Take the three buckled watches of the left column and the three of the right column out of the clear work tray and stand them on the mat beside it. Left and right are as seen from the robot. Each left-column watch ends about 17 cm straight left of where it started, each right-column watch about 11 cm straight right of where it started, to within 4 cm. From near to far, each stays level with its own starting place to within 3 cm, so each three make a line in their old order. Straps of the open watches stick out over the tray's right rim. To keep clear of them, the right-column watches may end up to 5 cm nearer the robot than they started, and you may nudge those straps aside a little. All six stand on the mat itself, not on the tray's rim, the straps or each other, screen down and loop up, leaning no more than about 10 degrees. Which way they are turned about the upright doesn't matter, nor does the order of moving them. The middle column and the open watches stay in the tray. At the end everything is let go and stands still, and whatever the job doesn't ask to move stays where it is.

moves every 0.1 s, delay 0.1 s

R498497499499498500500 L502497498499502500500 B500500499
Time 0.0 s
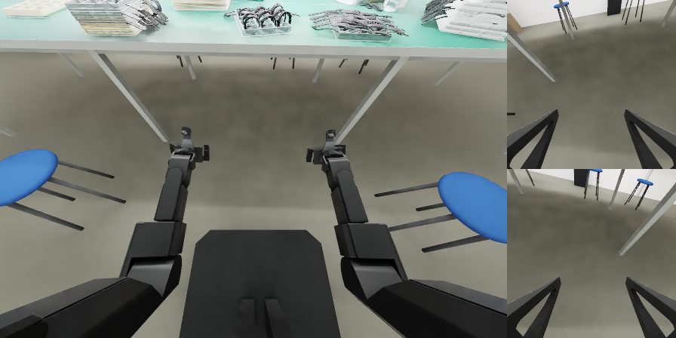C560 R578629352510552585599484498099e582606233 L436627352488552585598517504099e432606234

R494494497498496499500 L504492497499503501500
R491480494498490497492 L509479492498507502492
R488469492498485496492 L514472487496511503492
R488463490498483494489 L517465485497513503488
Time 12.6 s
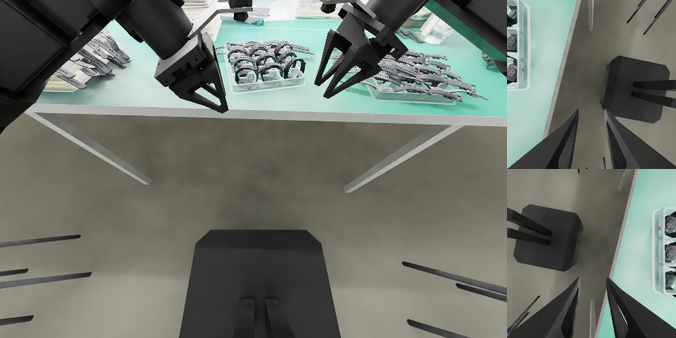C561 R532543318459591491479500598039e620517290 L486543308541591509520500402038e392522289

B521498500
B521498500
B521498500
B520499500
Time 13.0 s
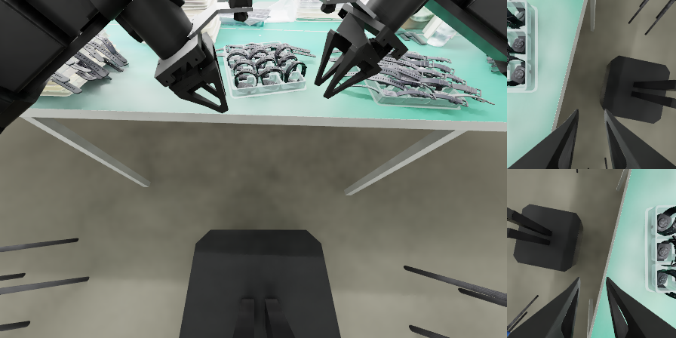C561 R534539319459591491480500598039e621513291 L488539309541591509520500402038e394518290

B520499500
B520499500
B520498500
B521498500
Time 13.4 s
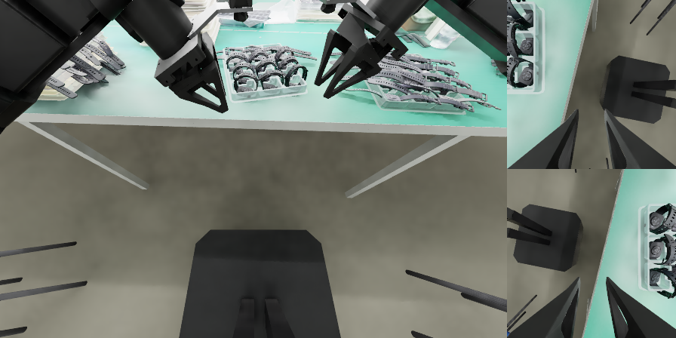C560 R534543321459591492480500598039e622517292 L488543311541591508519500402038e394522293

B521498500
B521498500
B521498500
B520498500
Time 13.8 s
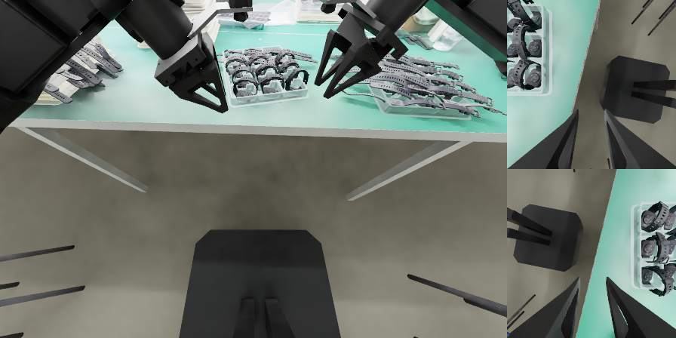C561 R533541316459591491480500598039e620515288 L487541307541591509520500402038e393520288

B520498500
B520498500
B520498500
B521498500
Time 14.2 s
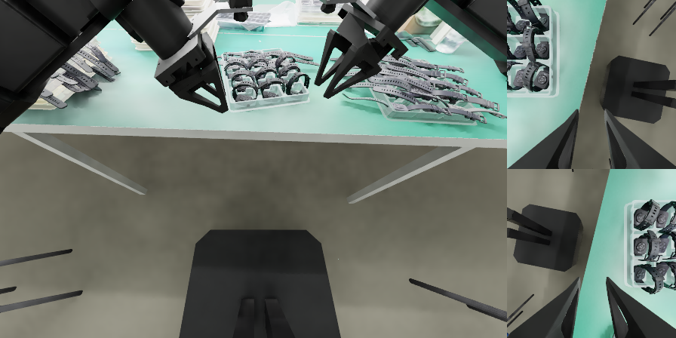C561 R530542320459591491480500598039e617516291 L483543310541591508519500402038e389522292

B521499500
B521499500
B521499500
B521498500
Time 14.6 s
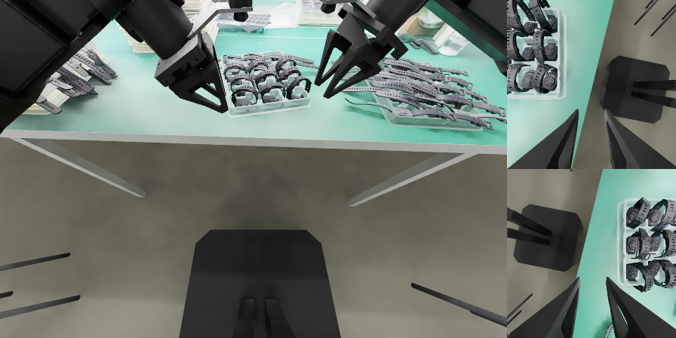C560 R534543320459591491479500598039e621517292 L488543310541591509520500402038e394522290

B520498500
B520498500
B520498500
B520498500
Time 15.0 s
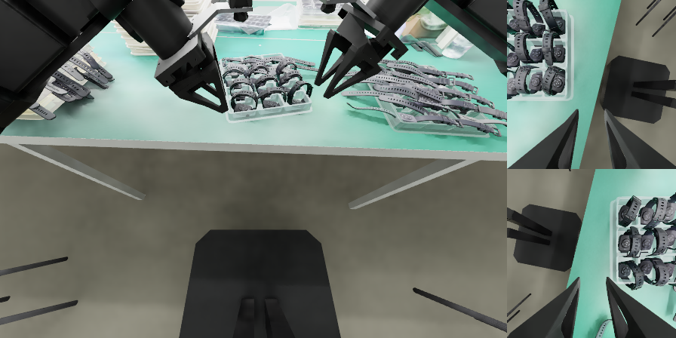C561 R531540321459591491480500598039e618514293 L485540311541591509520500402038e391519292

B521498500
B521498500
B521498500
B521498500
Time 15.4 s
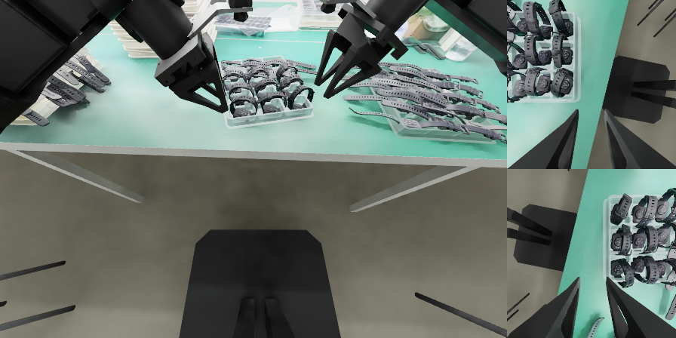C560 R532542318459591491480500598039e619516290 L486543308541591509520500402038e392522289

B520498500
B520499500
B520499500
B520499500
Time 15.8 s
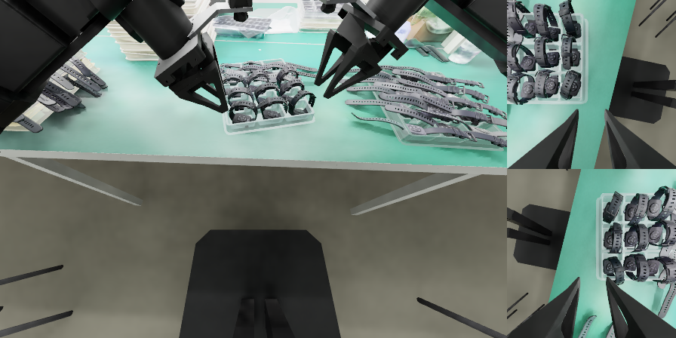C560 R532540318459591491480500598039e619514289 L485540308541591508519500402038e391519289

B521498500
B521498500
B521498500
B521498500
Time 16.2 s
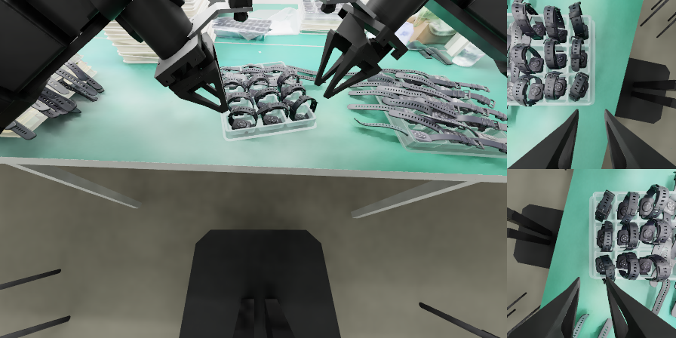C560 R536543313459591491480500598039e623517285 L489543303541591509520500402038e395522284

B520498500
B520498500
B520498500
B520498500
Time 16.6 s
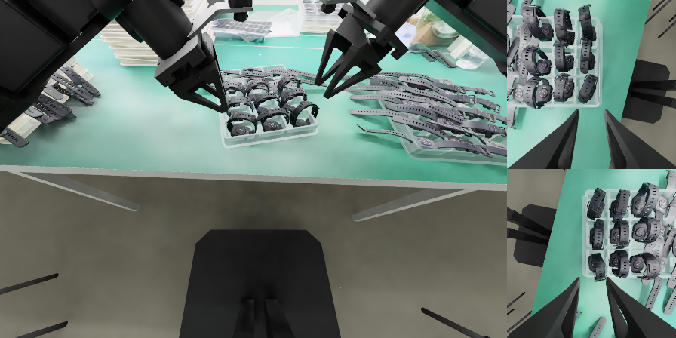C560 R535545319459591491479500598039e622519291 L489545309541591509520500402038e395524290

B521498500
B521499500
B516499500
B511499500
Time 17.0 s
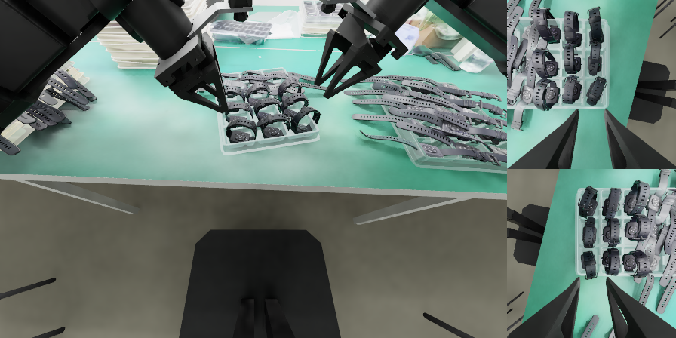C560 R532542320459591492480500598039e619516290 L485543310541591508519500402038e391521291

B506499500
hold
hold
hold
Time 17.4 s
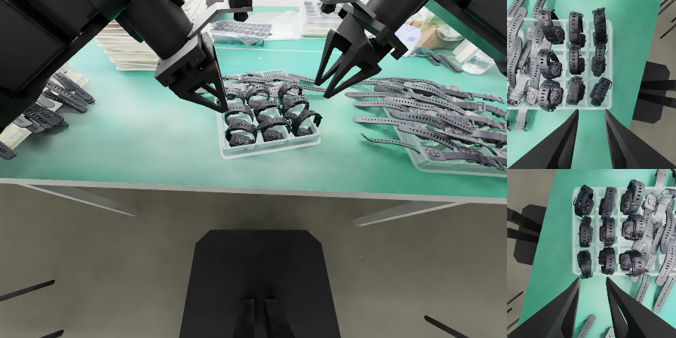C559 R534543321459591491479500598039e622517293 L488543311541591509520500402038e394522292

R499502497500498500500 L502502498499507500500
R499504495499495500500 L505503496499513500500
R499506493499494500500 L506505499498513499500e503490503
R498508493499494500500e499484500 L508508498497515499500e505487505
R497509493499493500500e498480500 L504508501499514502500
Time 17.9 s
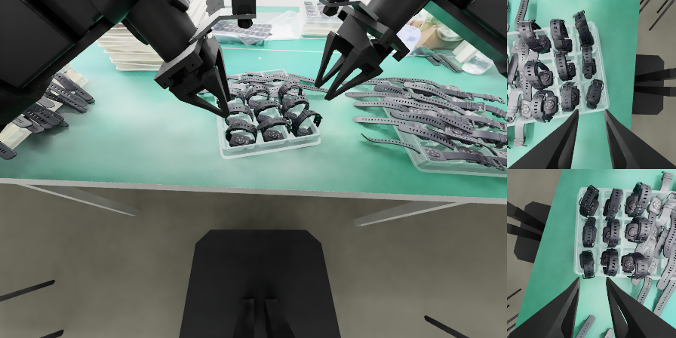C559 R534543319458590488473500596039e622516294 L490544309543590500501500400038e395521293

R503508497500495497500 L506506502499513501500
R500507499499496500500 L508508500498514500500e511490509
R500510498499495500500 L508509499498515500500e510486508
R496517496498497500500e496490502 L505513500498507502500
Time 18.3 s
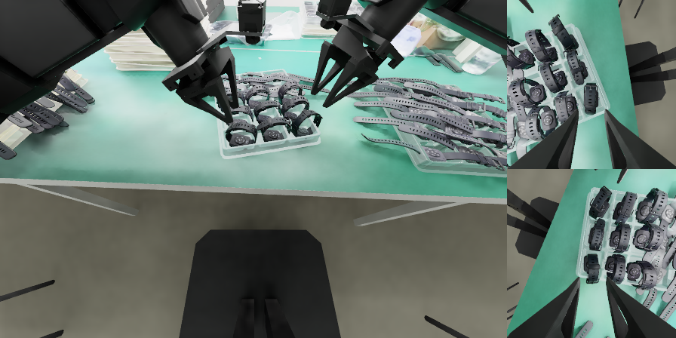C559 R533545317460590484464500593039e621511294 L492547308542590490479499402038e398518296

R492521494497499500500e495487503 L509516498
R496518494498500497500 L509519494497501500500e505495504
R496509495 L505515494497501500500e503487502
R496509495 L500513498
